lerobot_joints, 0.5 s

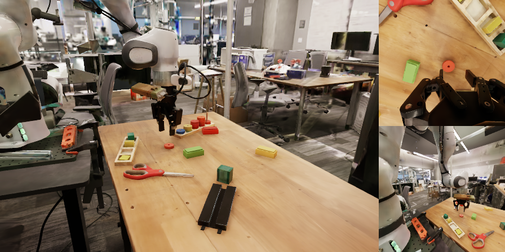R joints -13 20 3 -140 -3 159 -39, 473 -79 62, -2 -1 -100, -51 86 0, 50. Camera 329 -934 389, 24 91 -34, 97 -26 0
{"j1.pos": -13.2, "j2.pos": 19.7, "j3.pos": 3.5, "j4.pos": -140.0, "j5.pos": -2.5, "j6.pos": 158.5, "j7.pos": -38.8, "grip.pos": 63}

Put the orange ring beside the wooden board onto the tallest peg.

{"j1.pos": -15.3, "j2.pos": 23.5, "j3.pos": 4.7, "j4.pos": -138.5, "j5.pos": -1.2, "j6.pos": 161.3, "j7.pos": -42.1, "grip.pos": 63}
